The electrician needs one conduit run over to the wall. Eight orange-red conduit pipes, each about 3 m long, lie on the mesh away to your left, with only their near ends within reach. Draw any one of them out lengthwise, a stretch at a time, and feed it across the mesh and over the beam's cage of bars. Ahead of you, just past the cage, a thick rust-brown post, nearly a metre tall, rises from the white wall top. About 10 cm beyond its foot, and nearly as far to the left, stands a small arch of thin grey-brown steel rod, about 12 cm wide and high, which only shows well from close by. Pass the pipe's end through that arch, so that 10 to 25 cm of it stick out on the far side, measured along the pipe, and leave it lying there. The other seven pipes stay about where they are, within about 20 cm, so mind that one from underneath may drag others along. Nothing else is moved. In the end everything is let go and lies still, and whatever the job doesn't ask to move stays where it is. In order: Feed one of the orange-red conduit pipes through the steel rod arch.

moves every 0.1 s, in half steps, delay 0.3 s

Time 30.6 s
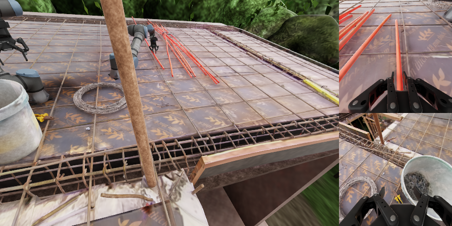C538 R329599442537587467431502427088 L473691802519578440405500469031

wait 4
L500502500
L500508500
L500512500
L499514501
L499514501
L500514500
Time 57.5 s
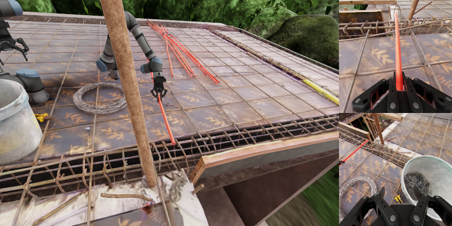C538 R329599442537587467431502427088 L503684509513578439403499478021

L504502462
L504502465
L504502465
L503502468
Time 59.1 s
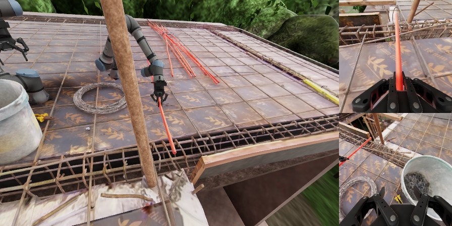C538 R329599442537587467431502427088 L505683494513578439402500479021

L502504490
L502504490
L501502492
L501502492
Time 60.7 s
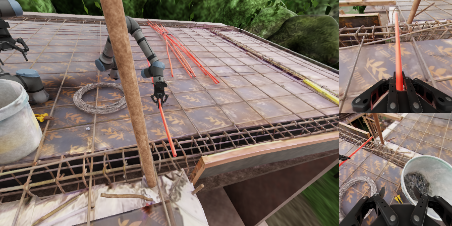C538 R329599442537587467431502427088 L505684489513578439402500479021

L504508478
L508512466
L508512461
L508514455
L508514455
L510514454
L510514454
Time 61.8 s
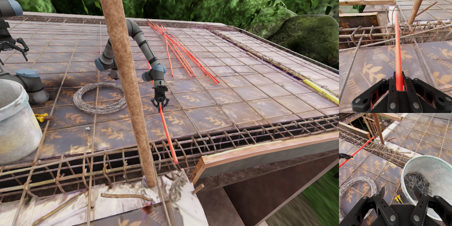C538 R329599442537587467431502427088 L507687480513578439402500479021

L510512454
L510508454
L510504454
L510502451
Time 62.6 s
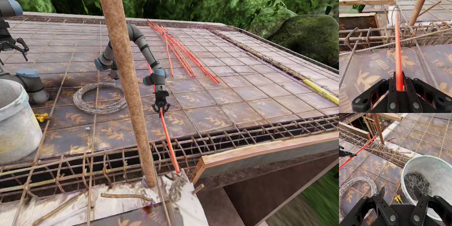C538 R329599442537587467431502427088 L509689469513578439402500479021

L508500464
L509500462
L509500459
L511500455
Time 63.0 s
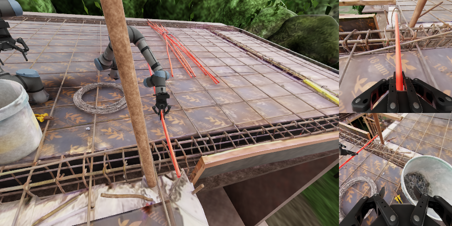C538 R329599442537587467431502427088 L510689464513578439402500479021

L511500453
L511500453
L510500451
L508500464
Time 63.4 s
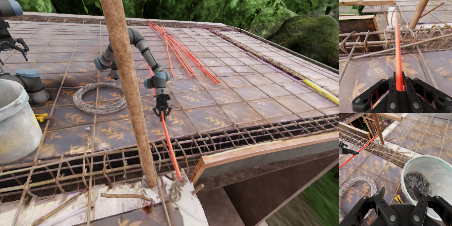C538 R329599442537587467431502427088 L511689459513578439402500479021

L508500464
L509500462
L509500459
L511500455
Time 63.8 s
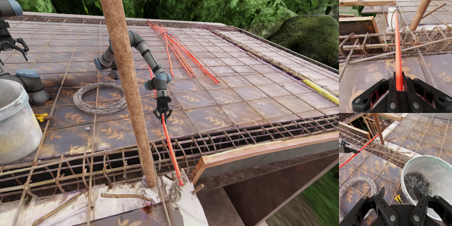C538 R329599442537587467431502427088 L513689453513578439402500479021

L511500453
L510500451
L510500451
L508500464
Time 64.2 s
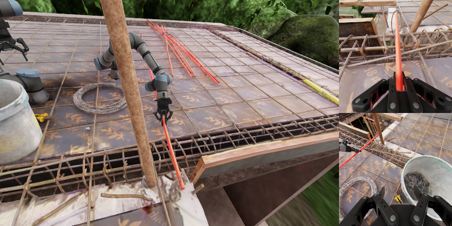C538 R329599442537587467431502427088 L514689449513578439402500479021

L508500464
L509500462
L509500459
L511500455
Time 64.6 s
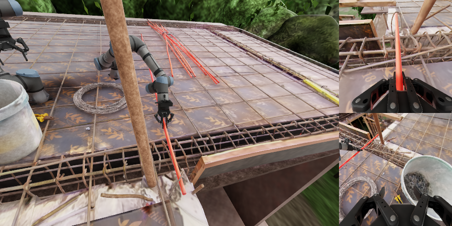C538 R329599442537587467431502427088 L515689443513578439402500479021

L511500453
L511500453
L510500454
L508500464
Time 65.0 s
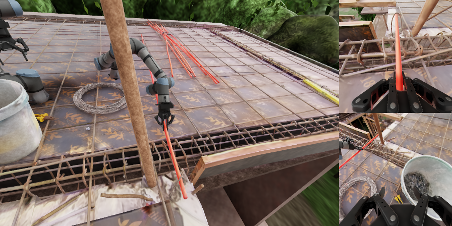C538 R329599442537587467431502427088 L516690438513578439402500479021

L508500466
L507500469
L506500471
L506500471
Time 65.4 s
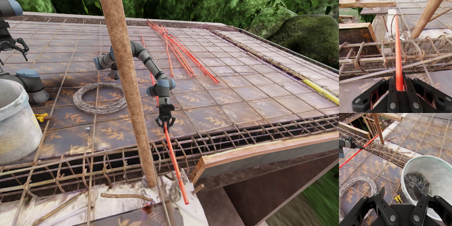C538 R329599442537587467431502427088 L517690433513578439402500479021

L506500473
L506500476
L504500478
L504500480
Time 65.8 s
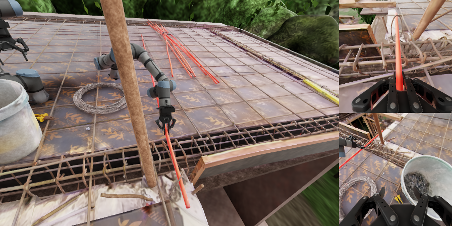C538 R329599442537587467431502427088 L518690429513578439402500479021

L504500483
L504500483
L504500486
L504500486
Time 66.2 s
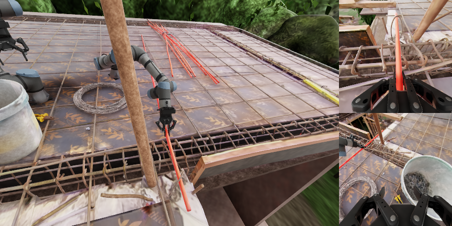C538 R329599442537587467431502427088 L519690427513578439402500479021

L503500489
L503500489
L502500490
L502500490
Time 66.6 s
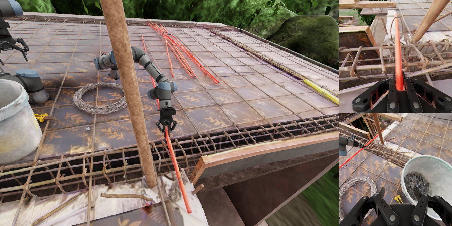C538 R329599442537587467431502427088 L519690425513578439402500479021

L501500492
L502500493
L502500493
L503500492
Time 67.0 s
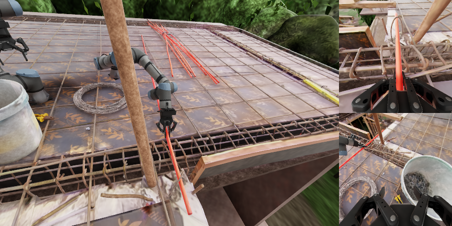C538 R329599442537587467431502427088 L519690424513578439402500479021

L503500492
L503500492
L501500492
L502500493
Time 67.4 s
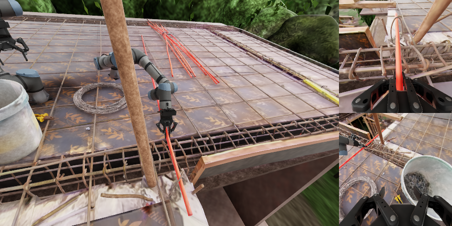C538 R329599442537587467431502427088 L520690423513578439402500479021

L500500494
hold
hold
hold
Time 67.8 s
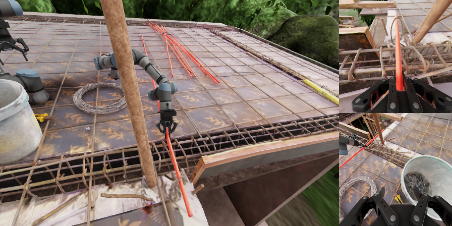C538 R329599442537587467431502427088 L520690422513578439402500479021

hold
L500502500
L500504500
L500506500
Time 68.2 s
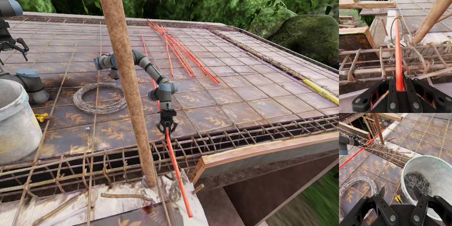C538 R329599442537587467431502427088 L520690421513578439402500479021

L500508500
L500508500
L500508500
L500508500
L500508500
L500510500
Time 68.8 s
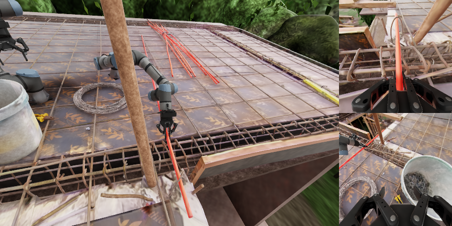C538 R329599442537587467431502427088 L520691421513578439402500479021

L500510500
L499512501
L500500500
hold
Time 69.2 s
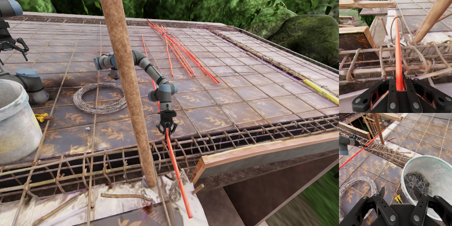C538 R329599442537587467431502427088 L520691421514578439402500479021

L500498500
hold
L500498500500500500516
L500498500500500500516
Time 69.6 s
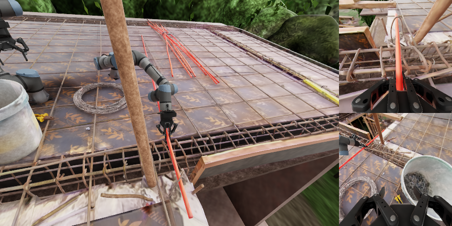C538 R329599442537587467431502427088 L520691421514578439402500479021

L500498500500500500516
L500500500500500500516
L500500500500500500516
hold
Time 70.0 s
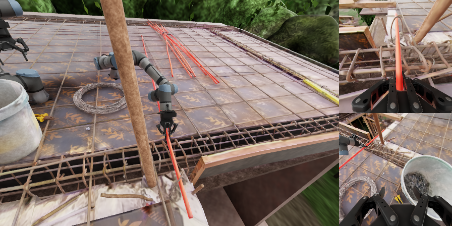C538 R329599442537587467431502427088 L520691421513578439402500479021

hold
hold
hold
hold
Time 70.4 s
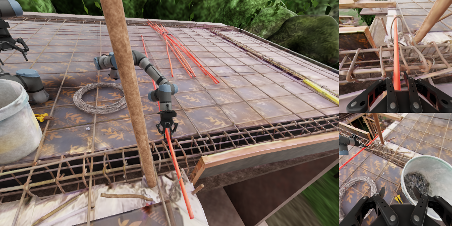C538 R329599442537587467431502427088 L520691421513578439402500479037

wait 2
L497454518500500500540
L494410535500500500540
L490366552500500500540
L489336563499500499540
L491366553499500499540
L494406538500500500529
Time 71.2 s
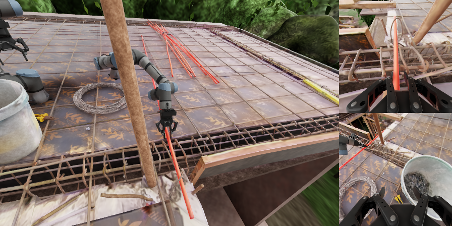C538 R329599442537587467431502427088 L519687422513578439402500479041

L497444524500500500514
L499472514500500500511
L501486507500500500507
L502492506
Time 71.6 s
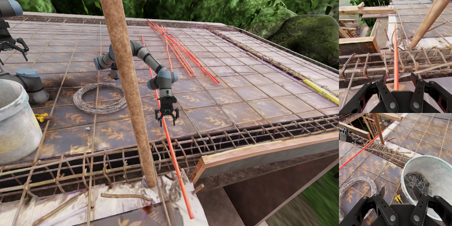C538 R329599442537587467431502427088 L518671428514578439402500479079

L501496504
hold
hold
hold
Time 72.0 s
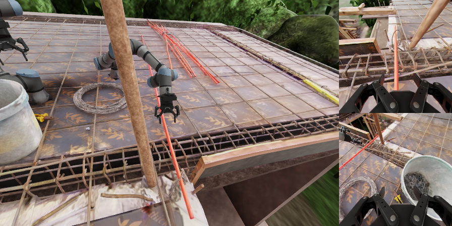C538 R329599442537587467431502427088 L518669429513578439402500479088

hold
hold
hold
hold
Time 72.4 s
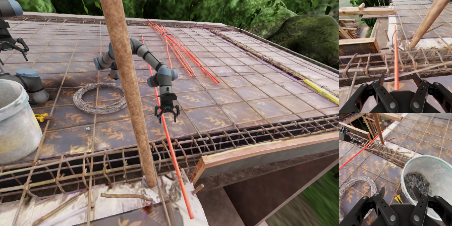C538 R329599442537587467431502427088 L518668430513578439402500479088

hold
hold
hold
hold
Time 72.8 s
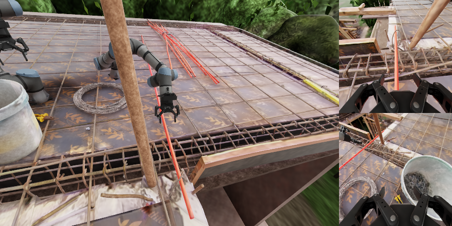C538 R329599442537587467431502427088 L518668430514578439402500479088

hold
hold
hold
hold
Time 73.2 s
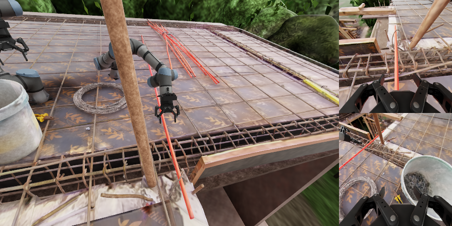C538 R329599442537587467431502427088 L518669430514578439402500479088

done
